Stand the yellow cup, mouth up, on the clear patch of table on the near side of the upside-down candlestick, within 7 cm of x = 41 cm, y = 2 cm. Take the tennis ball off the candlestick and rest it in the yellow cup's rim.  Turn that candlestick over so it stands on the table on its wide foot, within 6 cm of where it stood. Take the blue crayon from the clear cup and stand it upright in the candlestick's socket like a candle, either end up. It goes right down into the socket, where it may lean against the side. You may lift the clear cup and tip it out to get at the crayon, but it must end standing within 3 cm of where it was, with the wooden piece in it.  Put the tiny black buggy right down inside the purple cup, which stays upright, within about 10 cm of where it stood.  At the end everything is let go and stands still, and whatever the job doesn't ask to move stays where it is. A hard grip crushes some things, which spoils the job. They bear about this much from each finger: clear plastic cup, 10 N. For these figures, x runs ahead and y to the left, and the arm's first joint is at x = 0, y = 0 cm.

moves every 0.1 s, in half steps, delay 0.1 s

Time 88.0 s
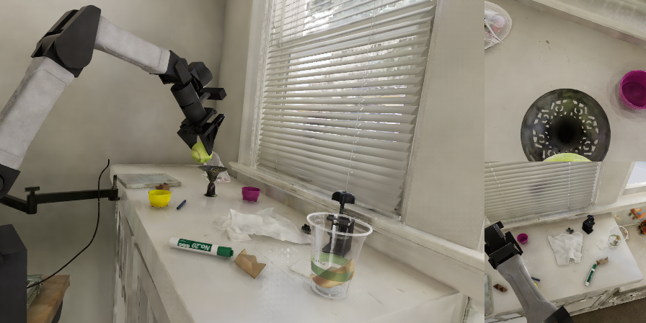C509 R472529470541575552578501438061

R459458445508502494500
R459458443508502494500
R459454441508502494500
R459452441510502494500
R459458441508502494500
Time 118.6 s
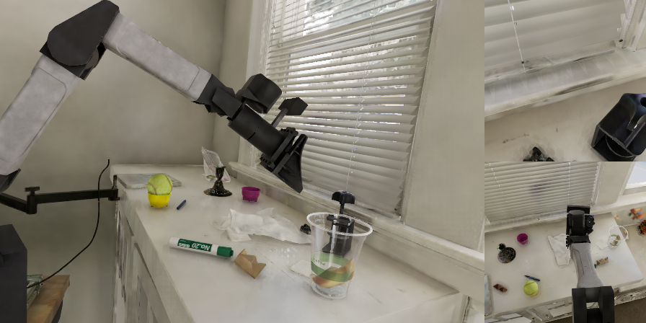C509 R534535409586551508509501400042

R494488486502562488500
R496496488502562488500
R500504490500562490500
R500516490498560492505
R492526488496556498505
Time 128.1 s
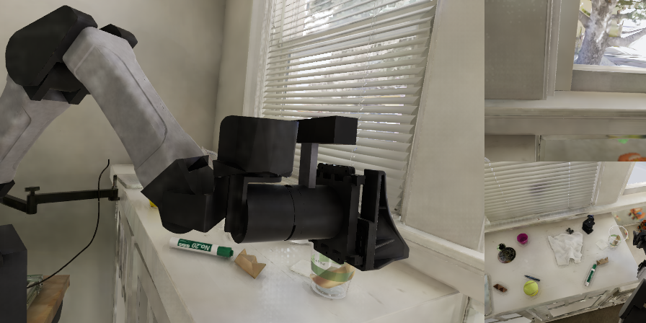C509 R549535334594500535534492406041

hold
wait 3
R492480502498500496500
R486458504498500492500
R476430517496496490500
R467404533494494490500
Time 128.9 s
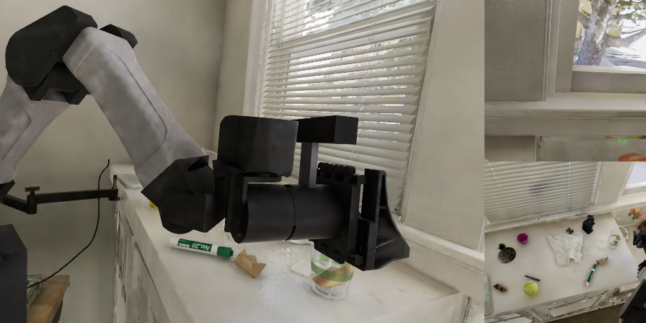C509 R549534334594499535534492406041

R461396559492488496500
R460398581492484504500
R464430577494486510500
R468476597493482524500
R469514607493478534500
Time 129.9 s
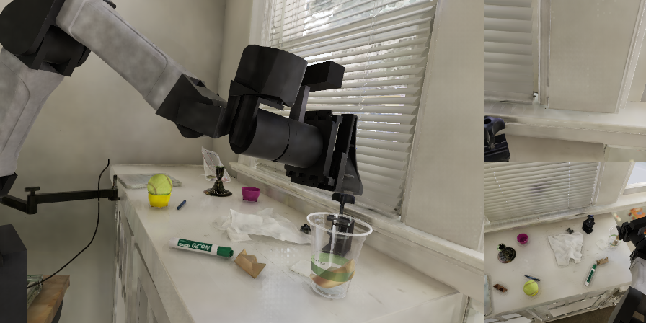C509 R542523362583519552554495416041

R466490571486486520500
R464504573485486524500
R464510585483484526500
R470502571484488520500
R470516571483488522500
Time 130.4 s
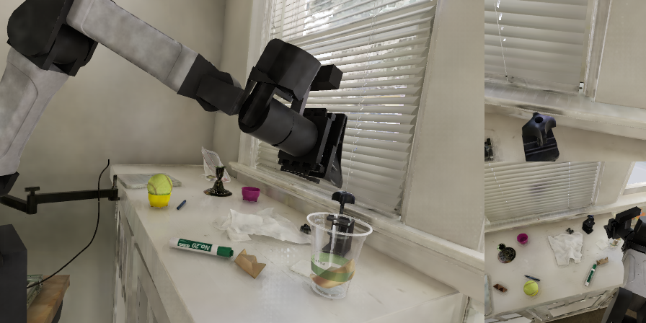C509 R539524375575530560563497423041

R468532567481490524500
R468542571479490527500
R473544559481492524500
R472560561481492526500
R473572553479494527500
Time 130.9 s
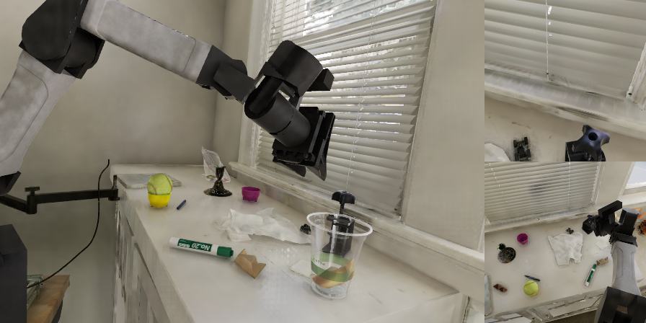C509 R536525389566539564571497429041

R475572547479494527500
R475564543479494523500
R477548531484496518500
R479540521484498516500
R482536518486498514500
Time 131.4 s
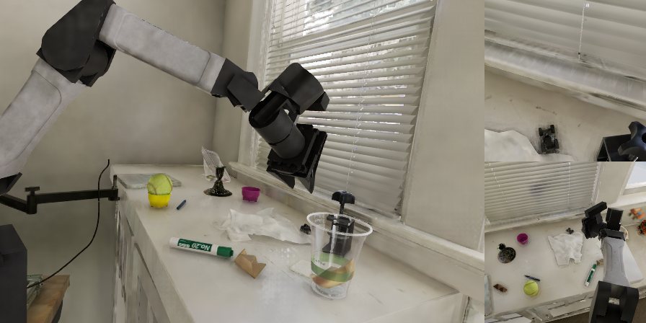C509 R534534399557551565575501433041

R484534518486498512500
R482534520486496512500
R482532520488496512500
R484530518488498512500
R482530516488498510500
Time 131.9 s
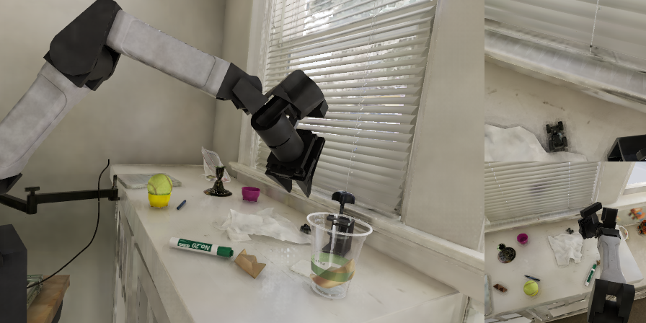C509 R533536402554554564576501435041

R482528514488498510500
R484526512488498510500
R484524508490498508500
R486522504490500508500
R484520502490500508500
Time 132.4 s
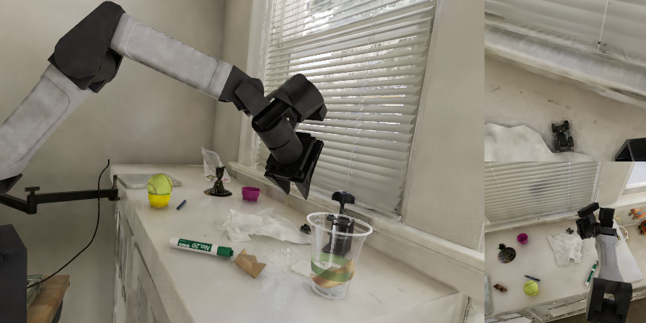C509 R533538403553556564576501435041

R484520502490500506500
R484518502490500506500
R486516504492500506500
R488512502494500506500
R492508500
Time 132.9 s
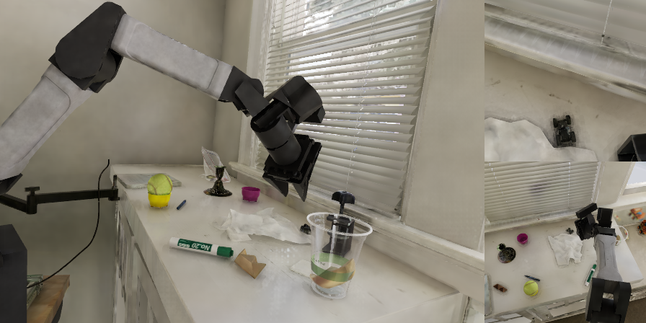C509 R531539404552559562576501436041

R496504498
hold
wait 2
R512508512
R521518523
R537534541502498498500
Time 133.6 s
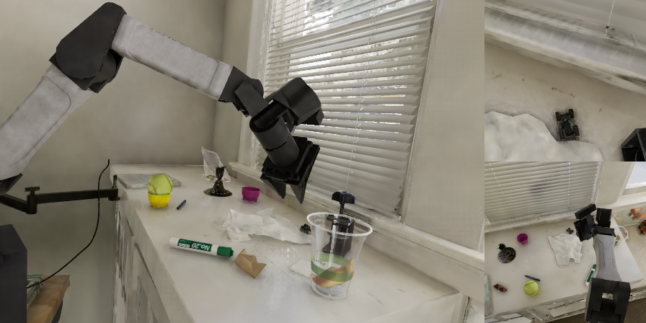C509 R531541404551561561576501435041

R549542557
R541528545
R547522547504500494500
R555514543504502492500
R555504537504504490500
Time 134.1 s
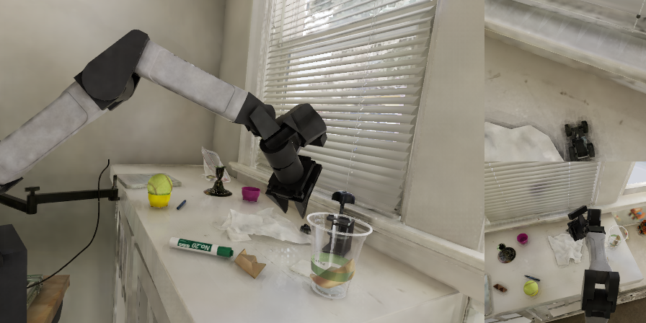C509 R536551412547563562578502438041

R545514537504504494500
R533520535504504496500
R535520533504504496500
R527514523504504498500
R526510519504504496500
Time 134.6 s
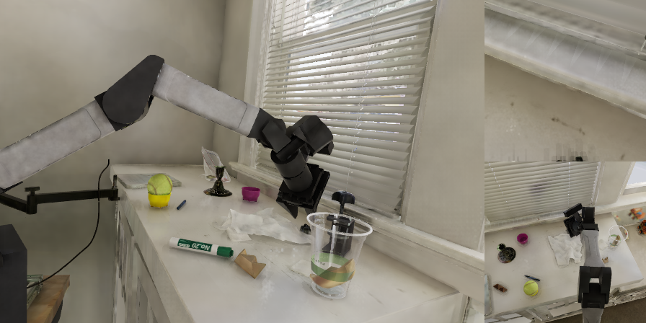C509 R543556419548562562579500438041

R522506515504502496500
R520508512504502498500
R520508514506502498500
R514508514
R508510514
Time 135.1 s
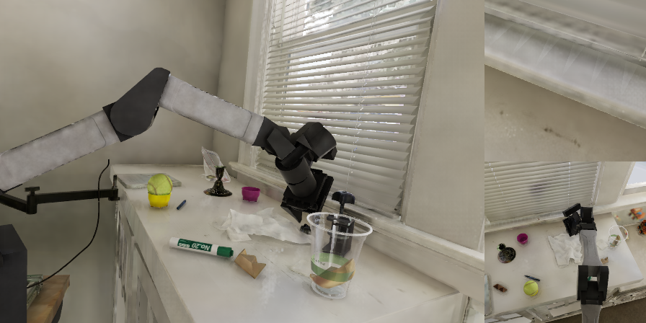C509 R545558420549561562578500438041

R510510514
R512510514
R512506512
R514498510504502496500
R514492510504502494500
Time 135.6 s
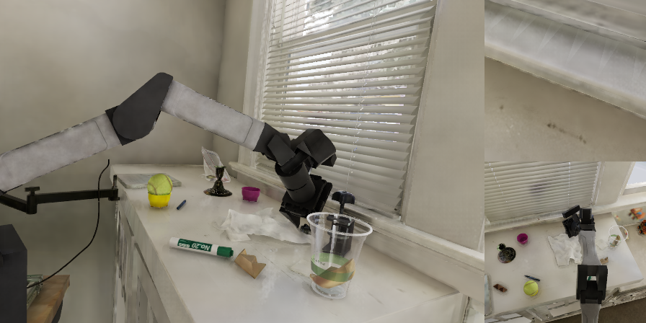C509 R545562421548562562578502438041

R516490510504502494500
R514492510504502494500
R514490510504502494500
R514492508504502494500
R512492506504502494500
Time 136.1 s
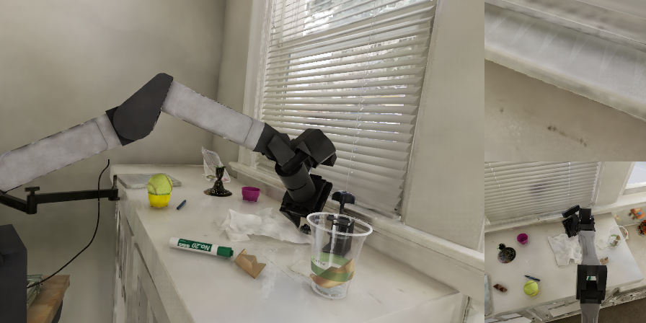C509 R545561422548562562578501438041

R510494502
R506496500
hold
hold
R498504498
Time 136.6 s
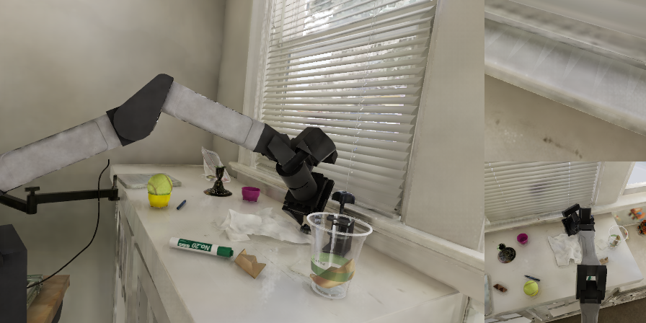C509 R547560422551559563578500437041

R496504498
R496504498
R496504498
R496504498
R496504498
R496504498
R496506498
R496508496
R496506494500500502495
R498504494500500500495
R500498496500500500490
R500496496500500498490
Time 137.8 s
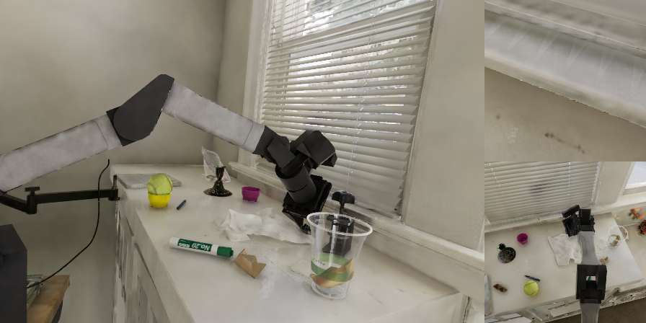C509 R546562422550560562578501437033

R500494498500500498495
R500496498500500500490
R498496498500500500490
R496496496500500502490
R496496498500500502490
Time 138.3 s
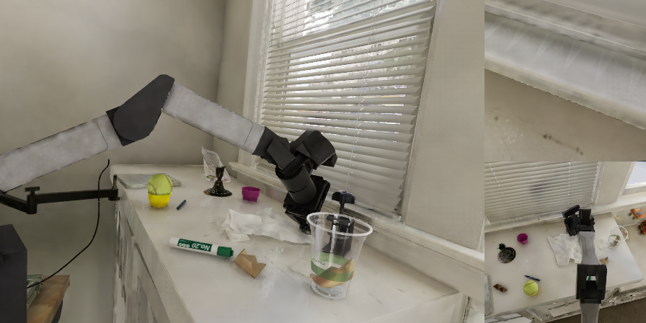C509 R547562422550559563578501437021

R496496498500500502495
R496496500500500500495
R500478510500500498495
R501460520502498494505
R505430532502500490500
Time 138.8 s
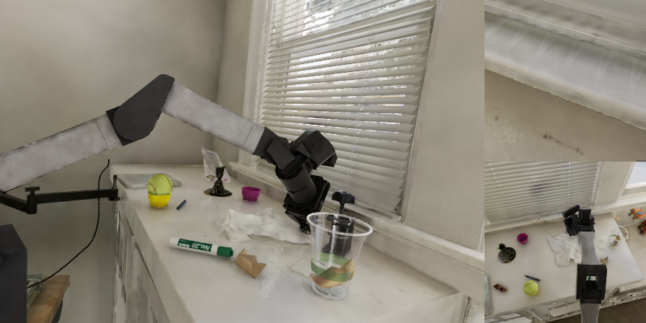C509 R547562422550559563578500437021

R509402546504500486500
R498374572506502486500
R490356590506504484500
R472368591506506488500
R462380583504508492500
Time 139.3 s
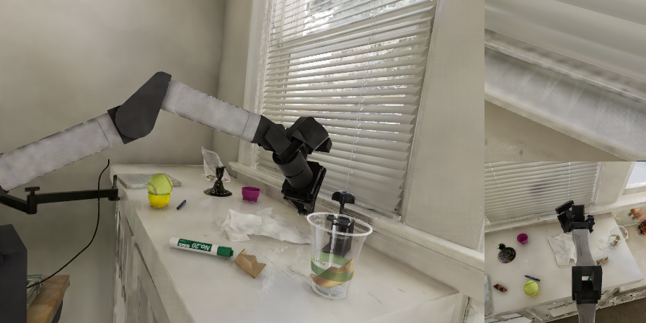C509 R545552434552557563578499437021

R460392573504510494500
R471420543504512496500
R467444541502512500500
R461460547502514502500
R457460559502514502500
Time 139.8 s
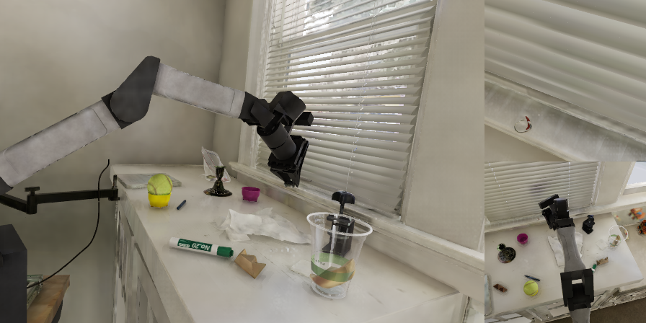C509 R538541446554555563577498436021

R463454555502510500500
R464446563504510496500
R462444563506510496500
R460444563506514496500
R467448551506512494500
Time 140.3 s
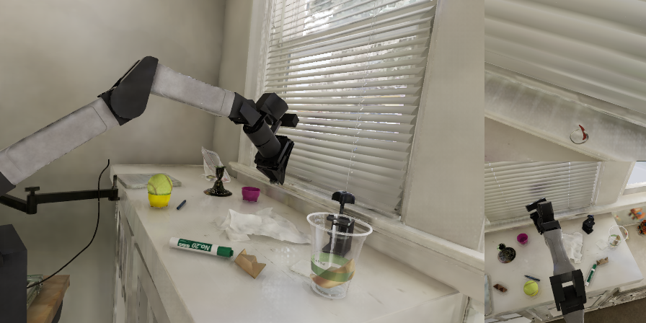C509 R529542460555559559574500432021

R465460555506512496500
R467470559506512496500
R468474563506514494500
R475474555506510494500
R479484549506510494500
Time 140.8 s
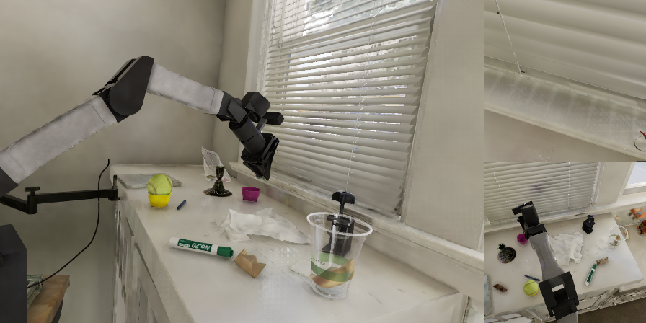C509 R520542470556561557571500430021

R489492540506510494500
R495500534506510494500
R497504530506510496500
R497506532506508496500
R499506526506506496500
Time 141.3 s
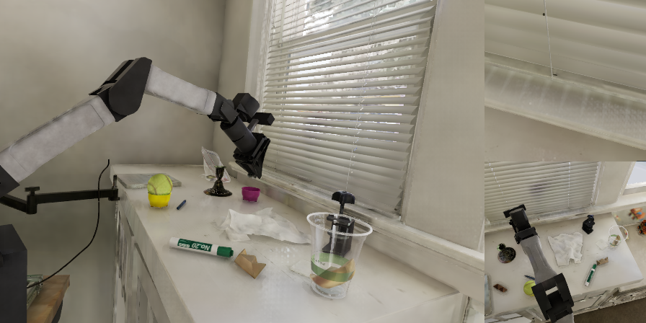C509 R516543477558560555568501427021

R503512522504504496500
R506518518
R506522516502502498500
R504528518
R499534520500502500500
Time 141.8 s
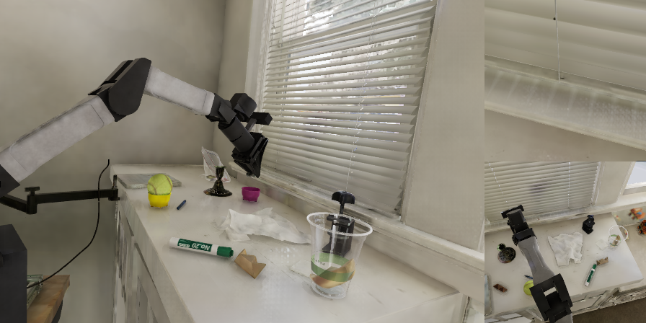C509 R515543478559559555568501426021

R499536520
R501532520
R504526516
R506520514
R506514512
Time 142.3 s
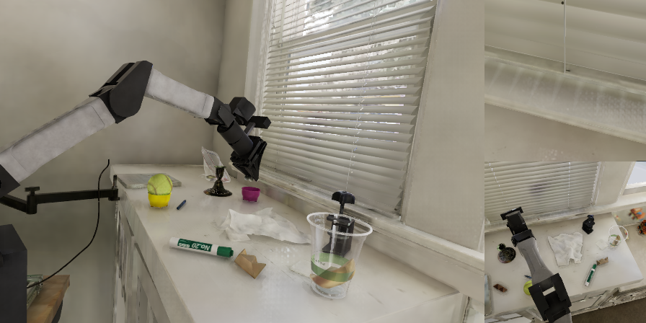C509 R514546479558561554568500426021

R506512514
R506512512
R504508510
R504498508
R506486504
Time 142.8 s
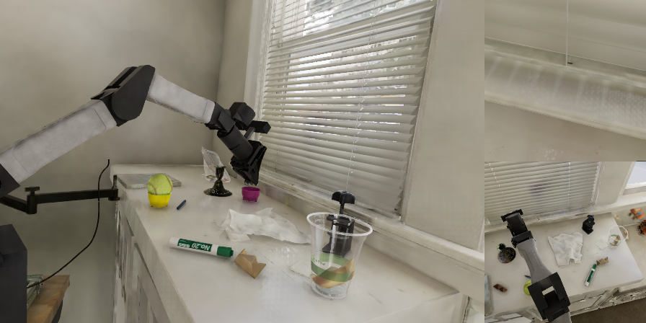C509 R514550480558562553567500426021

R506480504
R506480504
R504482502
R502484502
R500492500
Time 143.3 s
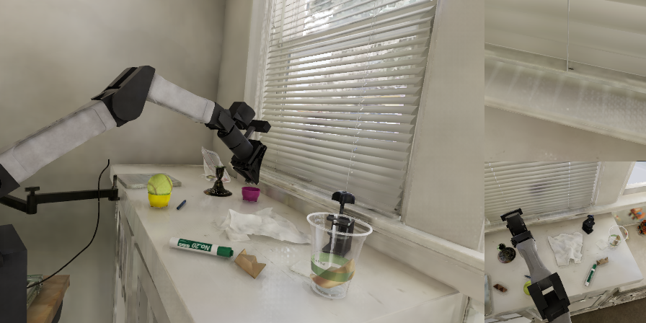C509 R515548481559560554567500426021

R500496498
R500496498
R500496498
R500496498
R500496498
R500496498
R500496498
R500496498
R500496498
hold
R500502500
R502510500
R502510500
R502516500
R504522500
R504526502
R504532500
R502540500
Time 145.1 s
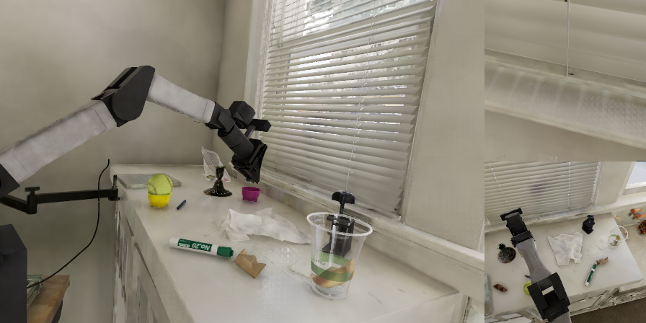C509 R516548481560559555567500426021

R500542498
R498544498
R496548494496500506500
R496550494496500508500
R496550494496500508500
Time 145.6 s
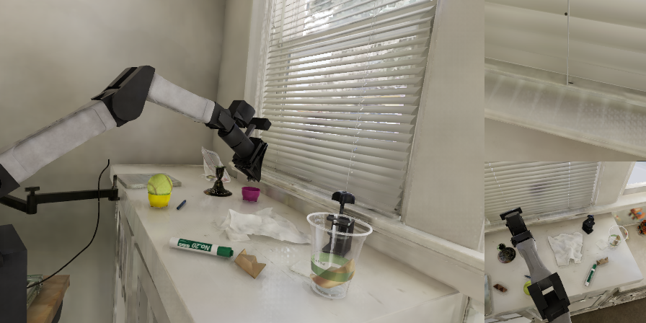C509 R516547482561557555567500426021

R494550494496500508500
R492548496496500506500
R494544496496500506500
R496530498
R500508500
R500492502
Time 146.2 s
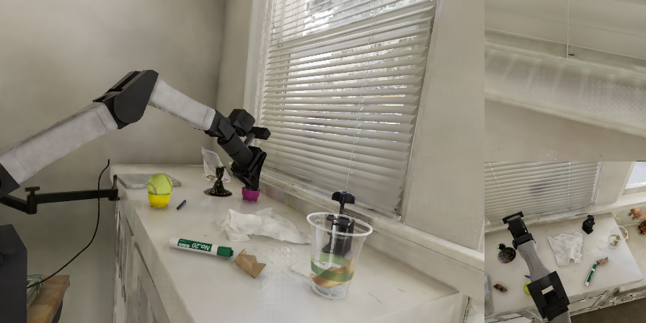C509 R515555481559561553567501426021

R502486502
R502486502
R500488500
R500488500
R500490500
R500490500
R500490500
R500490500
R500490500500500500514
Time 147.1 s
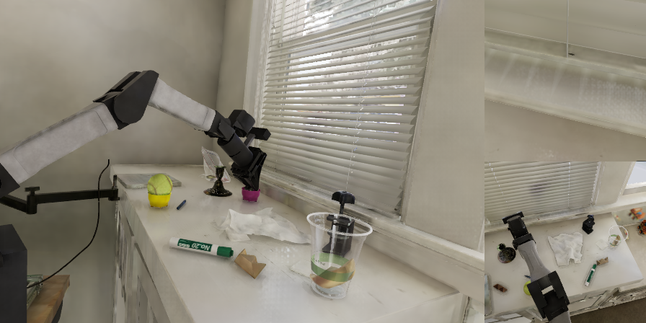C509 R515554481559560554567501426021

R500490500500500500512
R500490500500500500508
R500490500
R498470498502500496500
R496450498504500494500
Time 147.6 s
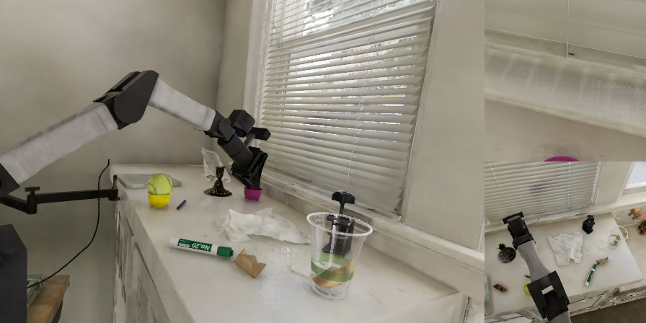C509 R515554481559560554567501426033

R494422492508500490500
R490396488510498488500
R482392482508494490500
R479398477504490494500
R459436467492480506500
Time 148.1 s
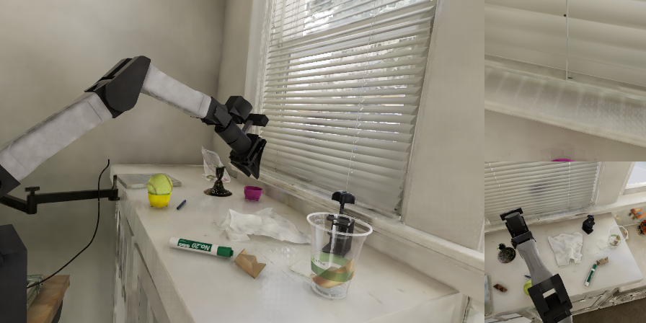C509 R514541480561555556567501426033

R441476455480472517500
R426514438467466527500
R416528430461464531500
R410524428459462531500
R408510430459460531500
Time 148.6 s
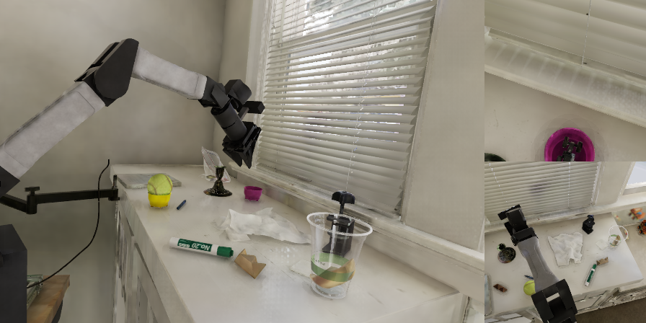C509 R505537473549566557576500435033

R406496434461458527500
R408488438461458523500
R408496434459458523495
R404500430457458523495
R406500428457458523500
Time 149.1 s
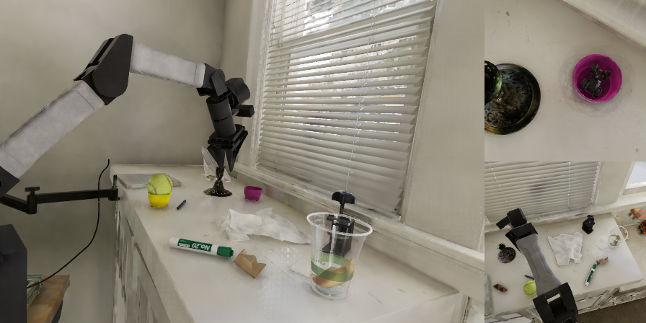C509 R491538461527584547588499452028

R404504430455458521500
R402498434456458519500
R410496438458460515500
R431488448468468509500
R445484449472474505500
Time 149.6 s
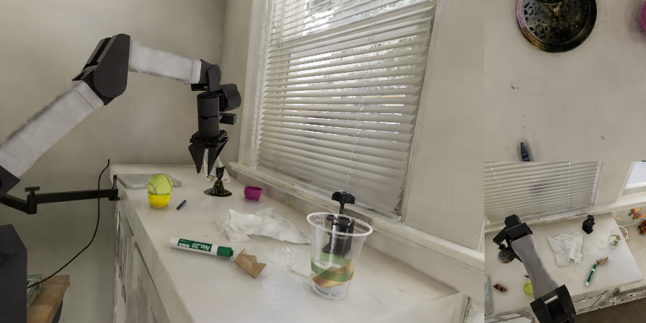C509 R475540450506596528597502474027

R455484449474478503500
R457490451474480503500
R459496457474480503500
R465498465478484503500
R471498467482486502500
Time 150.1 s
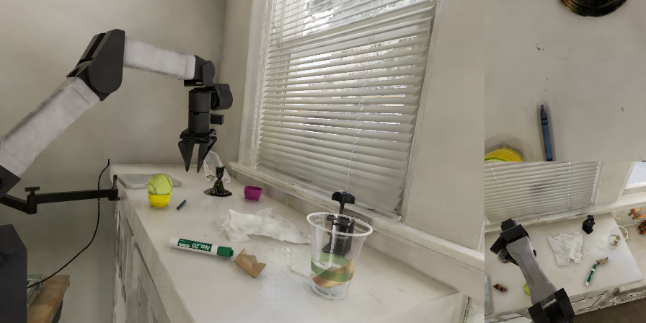C509 R470539445503598519598501482027

R473494469484486502500
R475494467484486502500
R475492471484486500500
R473492471484486500500
R477492475486488502500
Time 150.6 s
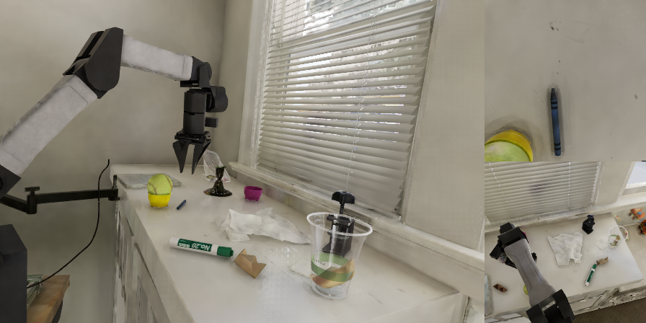C509 R466539442501599512599500488027

R483492480490490502500
R488492482492492500500
R490492484492494500500
R490492484492494500500
R490492486494494500500
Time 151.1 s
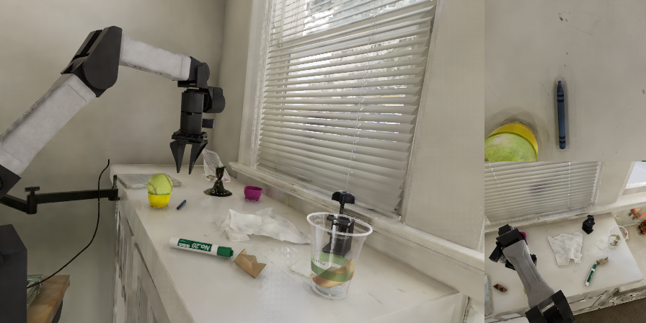C509 R466539441501600510599500490027

R490492488494496500500
R492494492
R496496496
hold
hold
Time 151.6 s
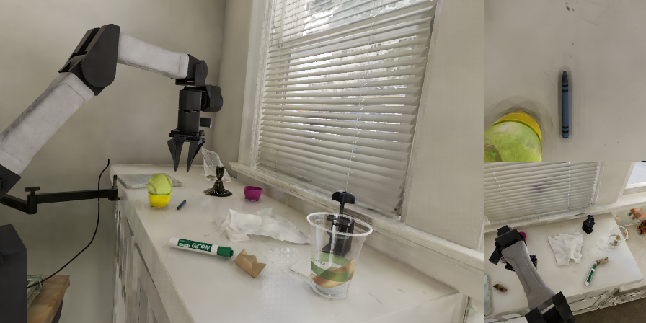C509 R464538439500600507600500492027

hold
hold
R502502504
R502502504
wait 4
R504518514
R505536528
R507560544
R511582558500500500500
R515582556
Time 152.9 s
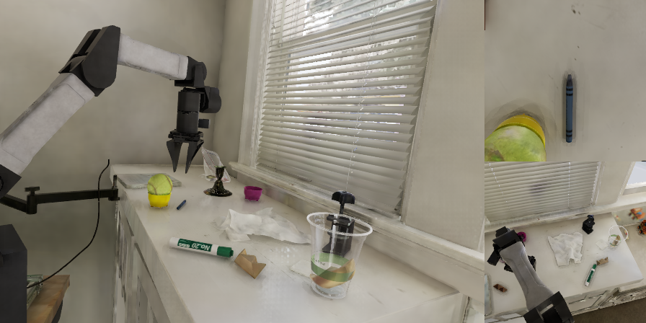C509 R463540441500600506600501493027

R517580552
R521566549504504496500
R521558547506504494500
R519550540504504496500
R515550532504504496500
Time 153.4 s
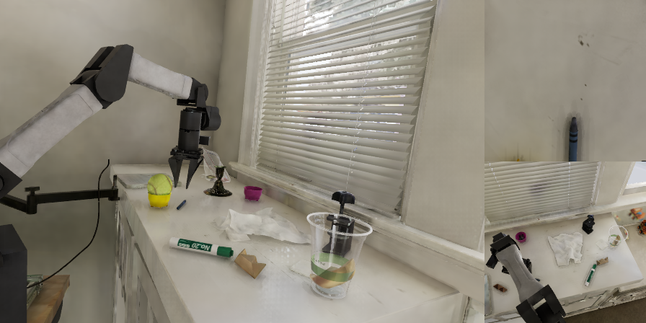C509 R463552448498600504600502494027

R515546528504504496500
R513546524502504496500
R512550518
R508550516
R508550514
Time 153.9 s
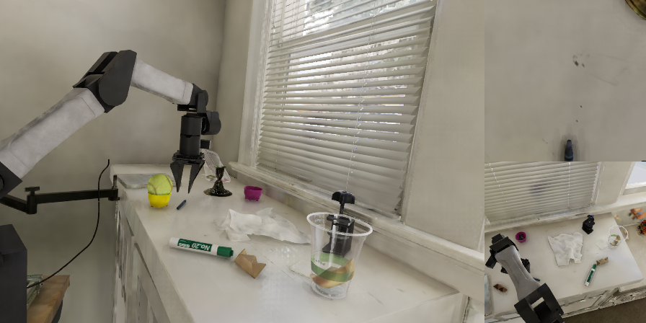C509 R465555451500600506600500494027

R508550510
R506552508
R504550506
R502548504
R502544504
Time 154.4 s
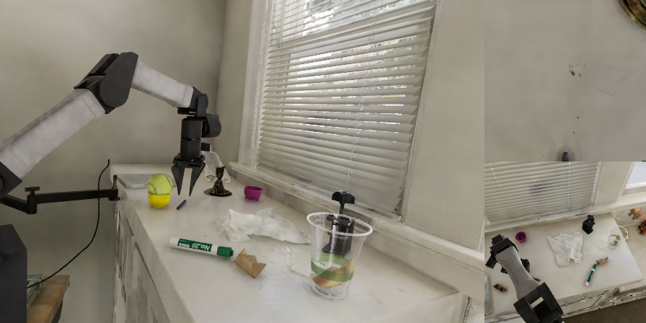C509 R465557452501600507600499494027

R500542502
R500542502
R500542502
R500536500
R500524500
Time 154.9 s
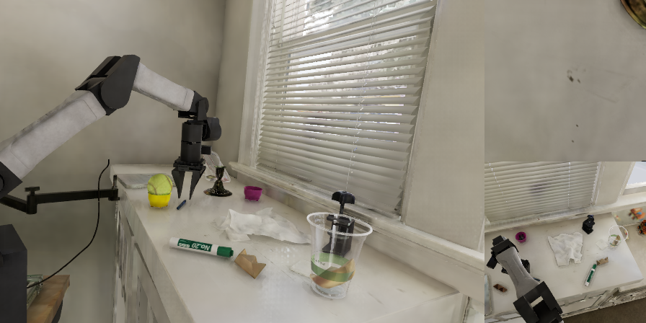C509 R466560452501600506600500493027

R500508502
R502496504
R502496504
R502496504
R502496504
R502496504
R502496504
R502496504
R502496504
R502496504
R502496504
R502496504502500500495
R502496502502500500495
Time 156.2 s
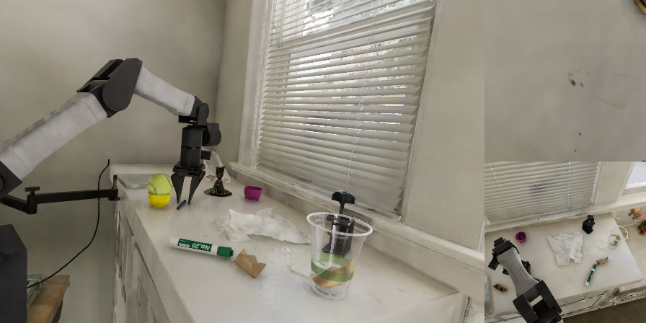C509 R465563452500600504600500492027

R502496502502500500490
R502498502502500500490
R502496500502500500490
R502498500502500500495
R500498498502500500495
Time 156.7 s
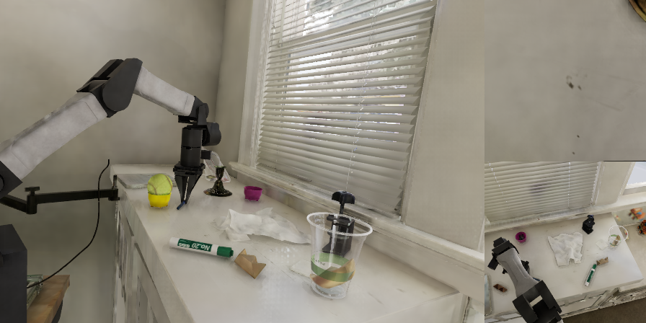C509 R466563452501600505600499492005

R500498498502500500495
R500498498500500500495
R500498498500500500495
R502478500506500498505
R506460502510500496500
R510434510518502490500
R510410514524504487500
R513400522532510481500
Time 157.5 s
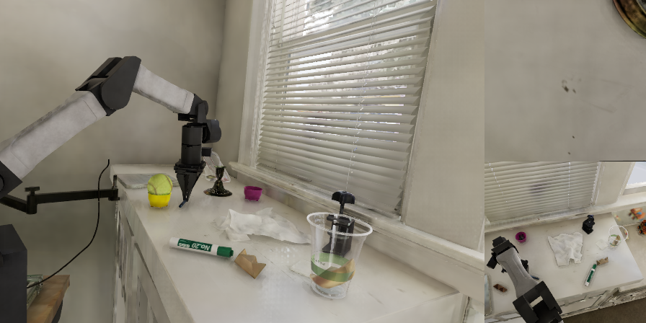C509 R467560454504600509600497492004

R515402528539514479500
R519418534543518479500
R521432539546522481500
R523440543550522483500
R525438545552524483500
